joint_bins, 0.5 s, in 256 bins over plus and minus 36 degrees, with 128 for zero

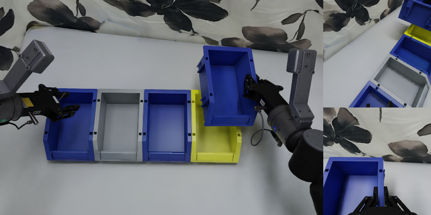R joints 0 20 -12 -120 52 47 -33, 500 -148 168, 83 20 -52, 8 -97 -24, 10. L joints -42 80 57 -101 -52 29 -38, 444 282 157, 39 -51 -77, -80 -61 0, 37. Camera 147 63 850, 38 0 -93, 1 -100 0

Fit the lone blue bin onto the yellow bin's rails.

78 134 181 93 93 159 155 0 128 128 128 128 128 128 128 138
